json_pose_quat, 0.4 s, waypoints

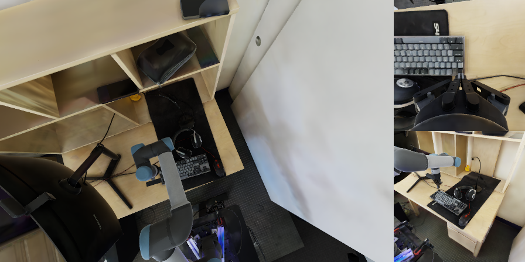R 612 161 79, 0 0 -100, 5 100 0, 1. Camera 605 -123 1178, 15 -5 -99, -33 -94 0
{"arm": {"position": [0.612, 0.161, 0.079], "rotation": [0.001, 0.027, 1.000, -0.001], "gripper": 0.001}}

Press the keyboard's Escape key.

{"arm": {"position": [0.614, 0.162, 0.070], "rotation": [0.000, 0.026, 1.000, -0.002], "gripper": 0.000}}
